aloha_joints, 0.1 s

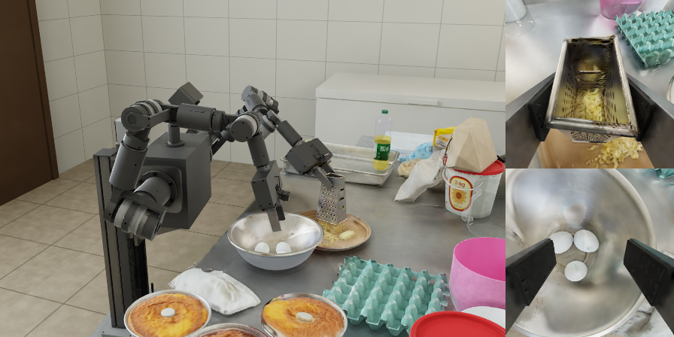R joints 69 92 85 73 5 70 -3, 475 -300 149, 27 -1 -96, -2 -100 0, 62. L joints -49 98 28 -76 -100 40 -62, 615 -27 176, 71 -39 -59, -48 -88 0, 46. Torso joints 377. Base. Head 0 44. Camera 661 -1646 806, -18 92 -34, 98 19 0
[-0.855, 1.706, 0.488, -1.325, -1.751, 0.705, -1.081, 0.53, 1.197, 1.611, 1.485, 1.281, 0.080, 1.218, -0.054, 0.72, 0.377, 0.000, 0.000, 0.000, 0.001, 0.768]

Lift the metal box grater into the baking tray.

[-0.858, 1.706, 0.463, -1.287, -1.784, 0.736, -1.034, 0.46, 1.197, 1.611, 1.485, 1.281, 0.080, 1.218, -0.054, 0.71, 0.377, 0.000, 0.000, 0.000, 0.000, 0.766]
